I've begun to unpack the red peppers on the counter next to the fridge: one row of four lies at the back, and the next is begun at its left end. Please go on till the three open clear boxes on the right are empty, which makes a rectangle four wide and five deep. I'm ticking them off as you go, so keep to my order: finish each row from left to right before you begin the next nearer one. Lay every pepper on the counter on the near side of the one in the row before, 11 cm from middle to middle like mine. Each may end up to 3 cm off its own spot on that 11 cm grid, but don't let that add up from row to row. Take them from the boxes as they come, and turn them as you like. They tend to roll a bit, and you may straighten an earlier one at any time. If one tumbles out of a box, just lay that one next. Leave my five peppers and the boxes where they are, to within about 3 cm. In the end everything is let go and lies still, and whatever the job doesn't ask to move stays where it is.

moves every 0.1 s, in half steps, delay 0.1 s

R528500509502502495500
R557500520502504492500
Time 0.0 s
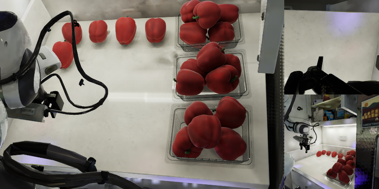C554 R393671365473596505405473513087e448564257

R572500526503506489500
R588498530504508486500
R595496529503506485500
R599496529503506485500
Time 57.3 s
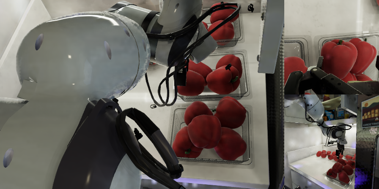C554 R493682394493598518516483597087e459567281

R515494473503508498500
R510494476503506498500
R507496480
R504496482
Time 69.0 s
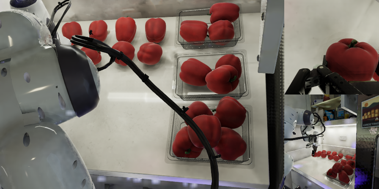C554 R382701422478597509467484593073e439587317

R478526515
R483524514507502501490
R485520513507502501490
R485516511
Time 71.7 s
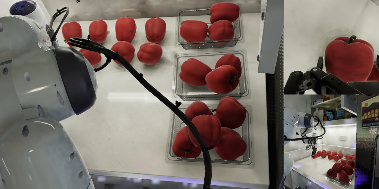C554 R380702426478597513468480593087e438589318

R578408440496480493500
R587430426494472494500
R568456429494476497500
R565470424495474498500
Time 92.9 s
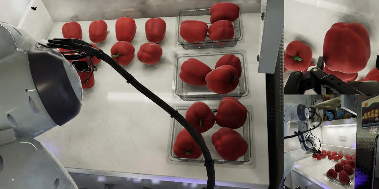C554 R405697422530579554405530509087e436580307

R477454460490540524500
R480470472488544527500
R476482486486546528500
R468488500487546530500
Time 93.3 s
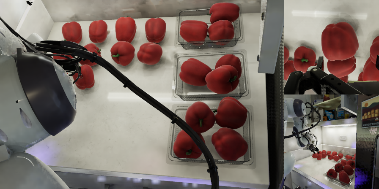C554 R401690416528585545405517527087e437576301

R465496515487546530500
R462504526488548532500
R459512533488548532500
R455522535486550533500
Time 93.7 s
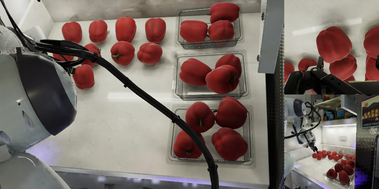C554 R398687417523591535411504546087e437576302

R452526537486550533500
R449526536487552535500
R449524536486552536500
R448524534486552536500
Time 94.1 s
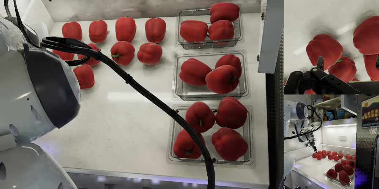C554 R393688421514595527424493565087e436580307

R447522532485552534500
R447522532485552534500
R448522530485548534500
R453520527486544531500
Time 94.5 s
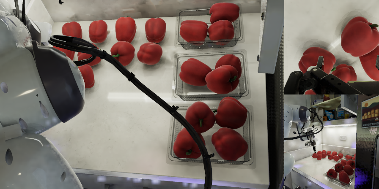C554 R387689424503598521442485580087e436583311

R458520524485538527500
R466516517488528519500
R467516514489524518500
R466516513489526518500
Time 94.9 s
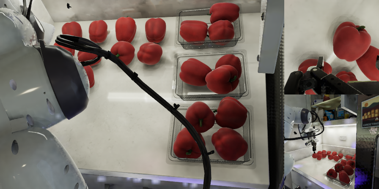C554 R384690426496598518455482588087e436585314

R464516514489528520500
R463514516489528520500
R469514515491522517500
R474514515493516511500
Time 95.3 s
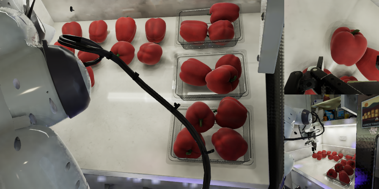C554 R382691427491598516465482592087e437586315

R479514512493512508500
R478514510495508507500
R480512509495508507500
R480512509495508507500
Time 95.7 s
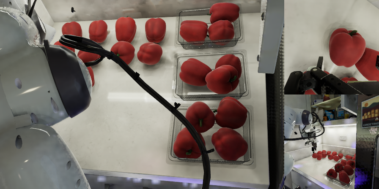C554 R381691427490598516468482593087e437587316

R484512509494506506500
R491510508495504503500
R495506503
hold
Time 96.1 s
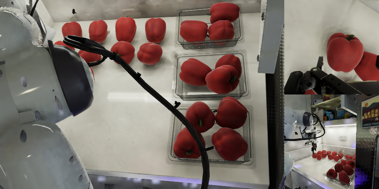C554 R379693429488598514471483594087e437589318

R501496497
R502494495
R502496495
R503498494
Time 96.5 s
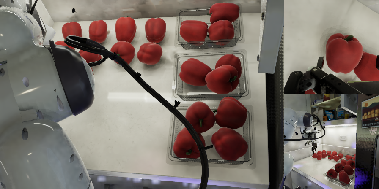C554 R379693429488598513471484594087e436589318

R504498495
R504498495
R504498495
R502498496
R502498496
R502498496
R502498496
R502498496
R502498496
R502500496
R502500496
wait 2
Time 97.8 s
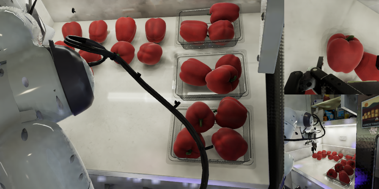C554 R379692428488598513471484594087e436589318

hold
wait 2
R494524517497498499500
R484546532492494498500
R480568534492494498500
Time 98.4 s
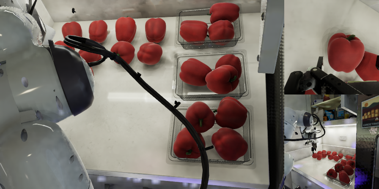C554 R380693428489599512471485594087e436590319

R474586540495494498500
R475590537
R479584535
R481568536
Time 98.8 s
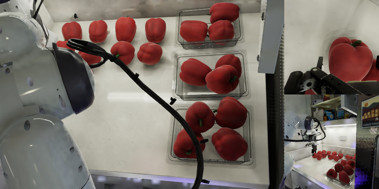C554 R378704429489599507470490595087e434596323

R484556537
R486540536505496502500
R487532535505496502500
R496516521505496502460
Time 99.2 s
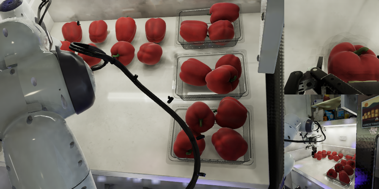C554 R377710430489599507470490595087e433599326

R502502508505496502460
R501500506505496502460
R500500504504496500460
R502502503504496500460
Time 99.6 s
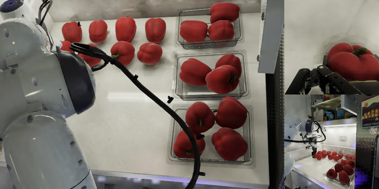C554 R377710430489599507470489595073e433600326

R501502506504496500460
R501502506504496500460
R501502506
R503502505
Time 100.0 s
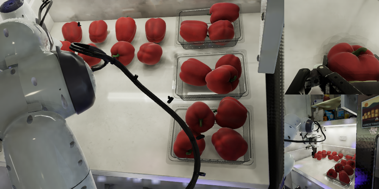C554 R377710430488599508469489594073e433599326

R502502503
R504502502
R506484494
R509464488
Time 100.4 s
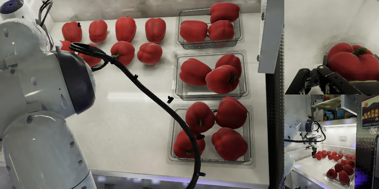C554 R377710430488599509468488594073e433599325

R507466489
R506472490
R503484489
R501494490
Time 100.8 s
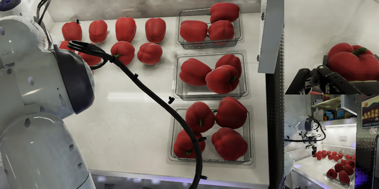C554 R378706430489599511468486594073e434597324

R500498491
R499498494
R500498496
R498496497
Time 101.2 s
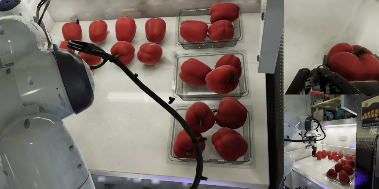C554 R378706429489599510468487594073e434596323

R498496497
R497498495
R496498498
R496498498
R495500498
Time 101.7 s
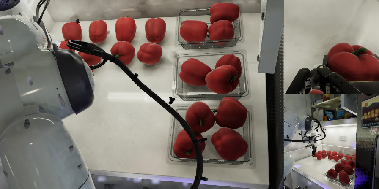C554 R378706429489599509468488594073e434596323

hold
hold
hold
hold
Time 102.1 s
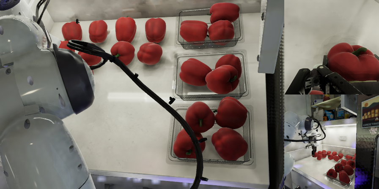C554 R378705428489599509468488594073e434596323

hold
R502500495502492499490
R502500487502484496490
R504500479502476496490
R508498473504472495490
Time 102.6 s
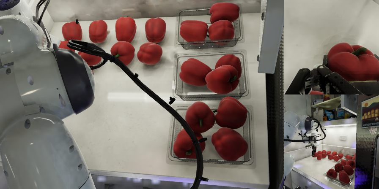C554 R377706428488599509463488592073e434595323

R509504472504474495490
R510510473506478494490
R510514478506484494490
R509516483507486496490
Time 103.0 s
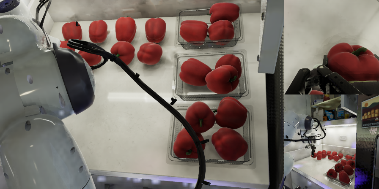C554 R377707423489599507454489588073e435594322

R507516492507490496490
R507516496508492498490
R507518501508494498490
R506516503508496498490
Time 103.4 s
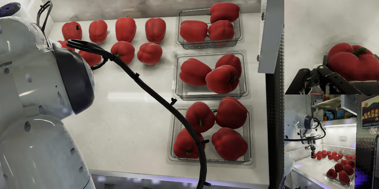C554 R377709422489599506452489587073e435594322

R507512505508496498515
R507508508508496498515
R505504509508496498515
R505504509507496496508
